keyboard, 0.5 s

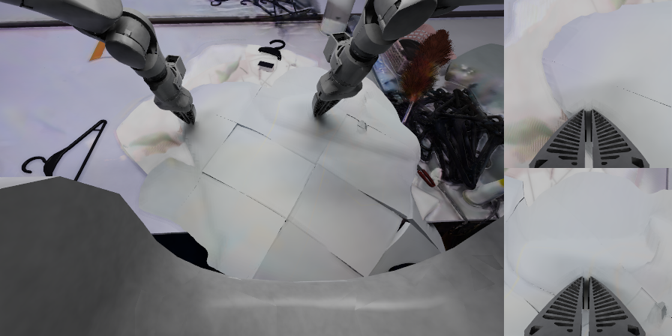R 204 462 474, -6 96 28, 98 0 21, 8. L -221 535 509, 4 96 27, 99 0 -16, 9. Base. Head 0 60. Camera 653, 0 86 51, 100 1 0

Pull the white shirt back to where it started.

R> d4 f2 s1 x1 L> r2
